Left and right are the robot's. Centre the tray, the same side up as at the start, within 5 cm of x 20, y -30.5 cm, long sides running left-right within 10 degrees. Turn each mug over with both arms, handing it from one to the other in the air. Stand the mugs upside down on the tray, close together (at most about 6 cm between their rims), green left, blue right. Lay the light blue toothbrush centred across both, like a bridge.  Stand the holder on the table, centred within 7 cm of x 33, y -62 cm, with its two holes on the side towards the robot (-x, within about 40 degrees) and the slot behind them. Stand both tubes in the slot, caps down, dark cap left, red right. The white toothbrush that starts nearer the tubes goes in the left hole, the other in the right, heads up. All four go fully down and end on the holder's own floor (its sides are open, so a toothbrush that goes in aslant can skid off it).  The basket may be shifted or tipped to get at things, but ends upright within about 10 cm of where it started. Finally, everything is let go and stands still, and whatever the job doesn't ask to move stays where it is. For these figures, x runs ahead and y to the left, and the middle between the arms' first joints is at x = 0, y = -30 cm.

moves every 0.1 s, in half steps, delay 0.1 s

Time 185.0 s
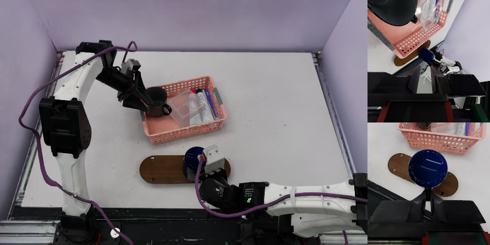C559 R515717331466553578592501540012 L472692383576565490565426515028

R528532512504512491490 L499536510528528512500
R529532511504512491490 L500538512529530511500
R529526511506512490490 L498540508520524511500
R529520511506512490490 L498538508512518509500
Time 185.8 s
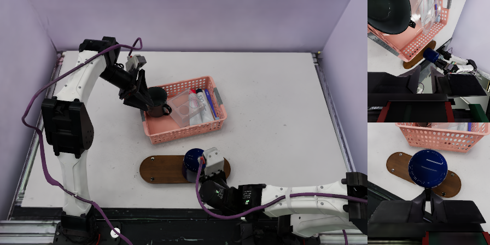C559 R515720331466552578592502539012 L472693384572568491568427496028

R531514510503512489490 L499530505501506506500
R526512506501510490490 L500520504
R518508503500506493490 L499506503
R513506502500504496490
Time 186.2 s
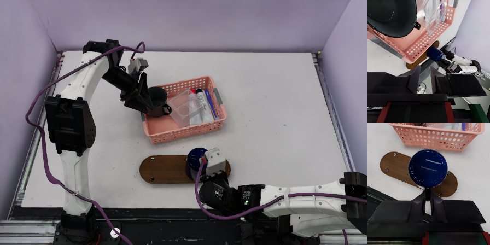C559 R518722332471552581594498535012 L472697384570570488570429494028

R507502500 L501496502
L502494503
L502494503
L501494502
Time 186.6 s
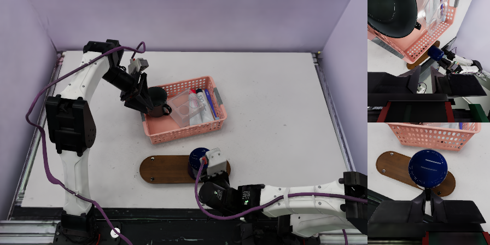C559 R519722332472552581594497534012 L472697385570571489570429494028

L501496502
hold
hold
hold
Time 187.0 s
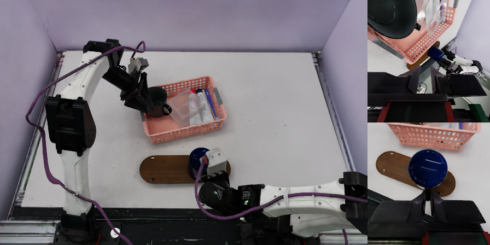C559 R519722332472552581594497534012 L472697385570571489570429493028

L502496499
hold
L501496497
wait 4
R497502499499498498524 L501498502511510503500
R497502499499498498524 L501500506524520505500
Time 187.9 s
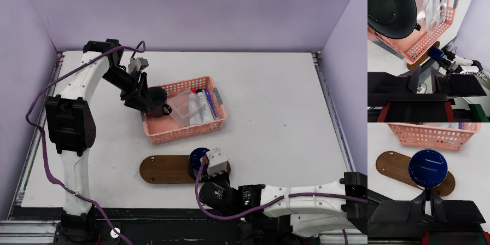C559 R519722332472552581594497534013 L472697385570571489570429493028

R497502499499498498522 L502502511536532507500
L497504515543538510500
L495508519545542511500
L490512519545542513500
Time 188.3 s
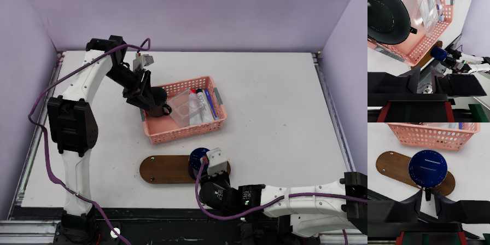C559 R519722332472552581594497534035 L474695386567573492569434471028

R506488478 L490516519543542514500
R513476458 L489520518541544515500
R520456447 L490520522541544515500
R524438449 L489518525541544515500
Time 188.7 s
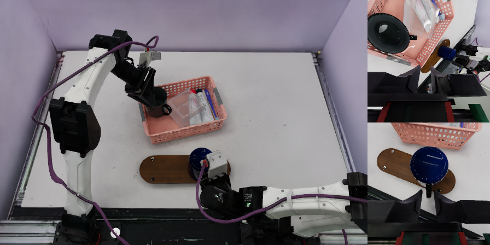C559 R519720327469552580592497538035 L474695389563577496564446445028

R525422472499508498500 L489518525537542516500
R530416487500510496500 L489520525535540517500
R530428499499510491500 L490520522528534516500
R528426500501508490500 L490526519523534516500
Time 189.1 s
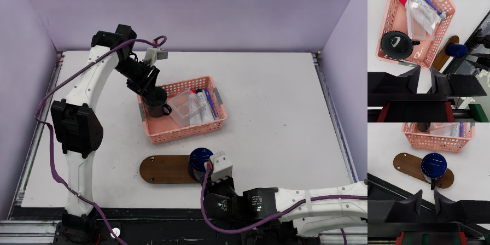C559 R519706323468551580593502537035 L474693391559580501554461426028

R528426500500506488500 L491524521523534516500
R525432499501504490500 L491524521521530516500
R522454499501504490500 L492526523523534516500
R522482499501504490500 L492526526527538519500
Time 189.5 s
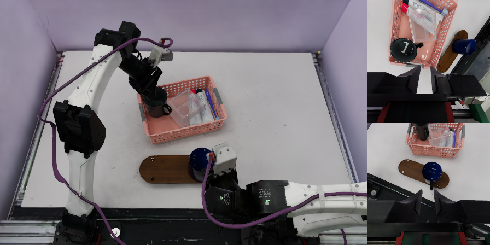C559 R520695323469551580593501535035 L474693393556583504545474414028

R521500500501502490500 L494526529530540520500
R514500501500502493500 L496528530533542520500
R510498501 L498538533532540519500
R510498501 L500542537532538516500
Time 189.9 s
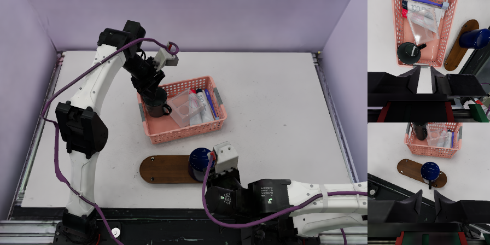C559 R521695323471552580594498535035 L475693395552585506529489405028

R507496500 L503554533524528514500
R503494501 L503550526518518511500
R501494502 L504536523516510507500
L503526521514508504500
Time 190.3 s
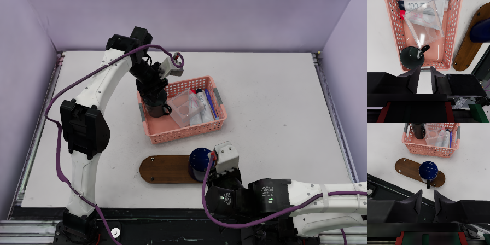C559 R522695323472552580594497535035 L476701398549587506519495402028

L501518518511506503500
L503514517511504503500
L501516513509504504500
L501520509507504505500
